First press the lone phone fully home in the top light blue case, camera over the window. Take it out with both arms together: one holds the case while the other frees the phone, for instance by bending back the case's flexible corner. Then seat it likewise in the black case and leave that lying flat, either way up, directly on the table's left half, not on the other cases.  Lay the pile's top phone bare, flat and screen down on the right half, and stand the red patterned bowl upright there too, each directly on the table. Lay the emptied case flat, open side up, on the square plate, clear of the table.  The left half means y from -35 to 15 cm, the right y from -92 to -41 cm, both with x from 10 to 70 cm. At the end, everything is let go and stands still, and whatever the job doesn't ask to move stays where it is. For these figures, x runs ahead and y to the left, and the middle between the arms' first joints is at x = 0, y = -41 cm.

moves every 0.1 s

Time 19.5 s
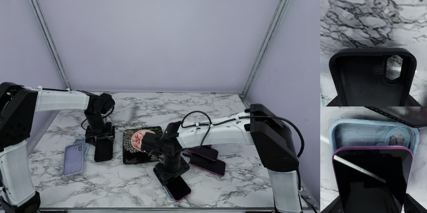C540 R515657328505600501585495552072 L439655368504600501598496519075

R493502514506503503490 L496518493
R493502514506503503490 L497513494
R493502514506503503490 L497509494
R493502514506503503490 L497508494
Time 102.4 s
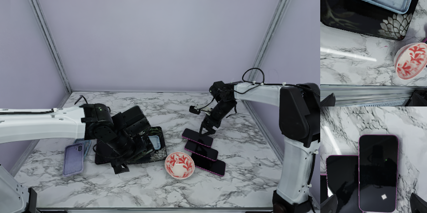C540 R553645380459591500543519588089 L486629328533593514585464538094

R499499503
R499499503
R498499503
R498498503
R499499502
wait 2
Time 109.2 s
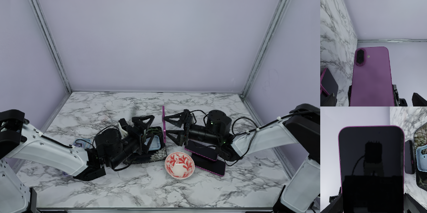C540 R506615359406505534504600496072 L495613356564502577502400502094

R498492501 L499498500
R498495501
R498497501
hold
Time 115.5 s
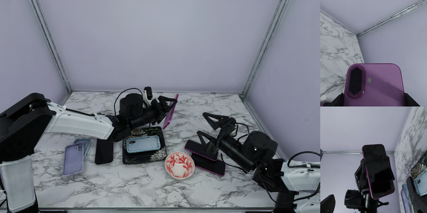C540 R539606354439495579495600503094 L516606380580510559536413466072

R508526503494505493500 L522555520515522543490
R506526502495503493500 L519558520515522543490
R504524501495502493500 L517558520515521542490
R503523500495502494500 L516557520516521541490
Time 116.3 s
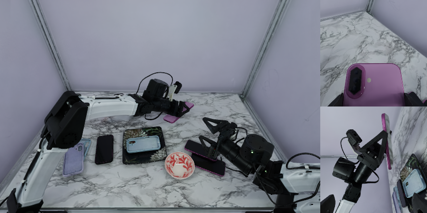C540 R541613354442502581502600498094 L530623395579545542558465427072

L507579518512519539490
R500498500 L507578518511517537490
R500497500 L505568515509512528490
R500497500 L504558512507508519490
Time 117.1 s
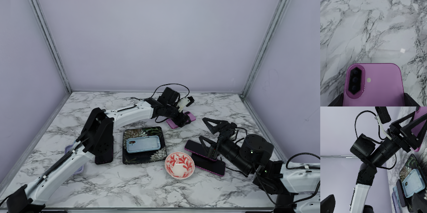C540 R541613354442503581502600498094 L537647405569562537548500412072

R500497500 L495541498497499504490
R500497500 L494547496496499505490
R500498500 L493543496496499506490
L494535497496499505490
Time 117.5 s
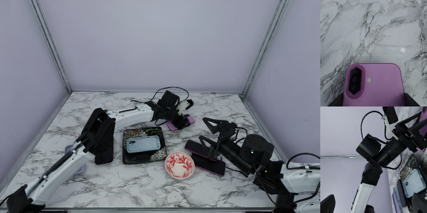C540 R541613354442503581501600498094 L537652405568563537548500412072

L495529498497499505490
L494527498497499504490
L495527497497499504524
L495527498497499504524
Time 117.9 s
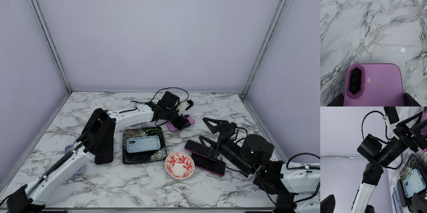C540 R541613354442503581501600498094 L537652405569562537548500412083

L495526497497499504521
L493527496496499505500
L493525495496499505500
L494517496497499504500
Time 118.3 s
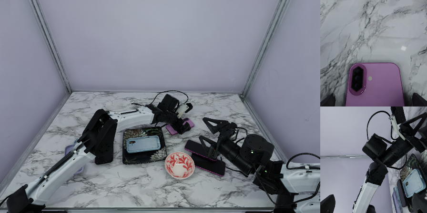C540 R541613354442503581501600498094 L536658405567565537548500412094

L497506498498499502500
L496494497497500503500
L494486495496500504500
L495471496497500503500
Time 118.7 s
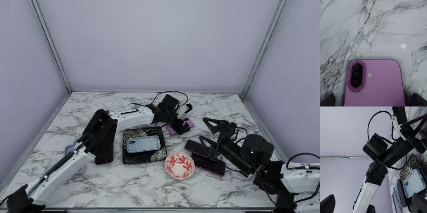C540 R541613354442503581501600498094 L535658405566566536548500412094

L498457497500500500500
L493443493502500497500
L487433487504500495500
L476423479504500495500
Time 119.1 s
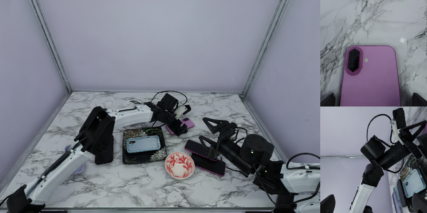C540 R541613354442503581501600498094 L530657400561573532548498412094

L474411476506500492500
L481415482508500491500
L485429487507500491500
L494449496506500492500
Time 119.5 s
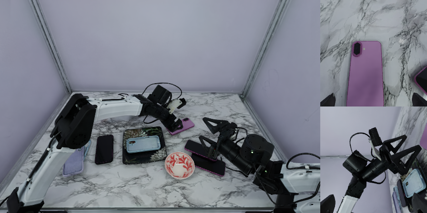C540 R541613354442502581501600498094 L523641393563570534548499412094

L498467499504500494500
L500473502503500495500
L502472503504500495500
L502471503504500495500
L502471503504500495500
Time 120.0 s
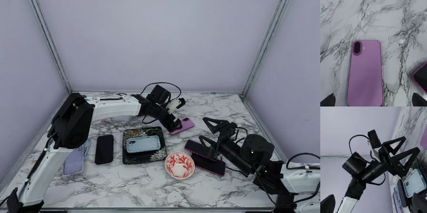C540 R541612354442502581501600498094 L522641392563570534548499412094

L501472503504500495500
L501474503503500495500
L501479502503500496500
L501491501
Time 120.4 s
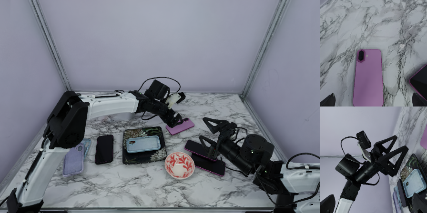C540 R541612354442502581501600498094 L523633393565566537548501412094

L501502499
L500509498
L500510498
L500510498
L500509498
L500509498
L500509498
L500508499
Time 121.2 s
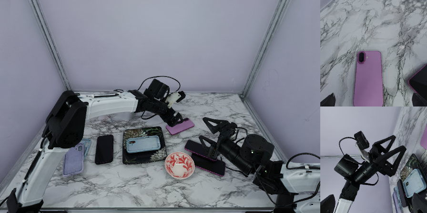C540 R541612354442502581501600498094 L523632393566565537548501412094

L500507499
L500507499
L500506499
L500506499
L500506499
L500506499
L500505500
L500503500
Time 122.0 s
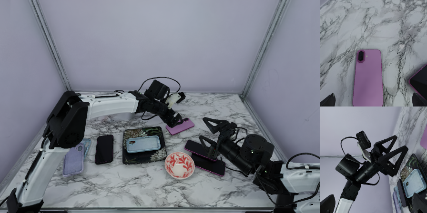C540 R541612354442502581501600498094 L523633393566566536548500412094

hold
hold
hold
hold
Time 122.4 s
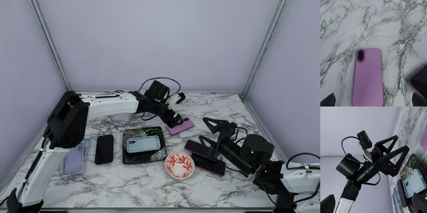C540 R541612354442502581501600498094 L523634393566566536548500412094

hold
hold
hold
hold
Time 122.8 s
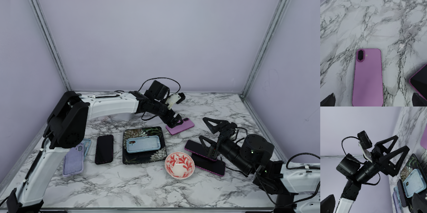C540 R541612354442502581501600498094 L523634393566566536548500412094

done
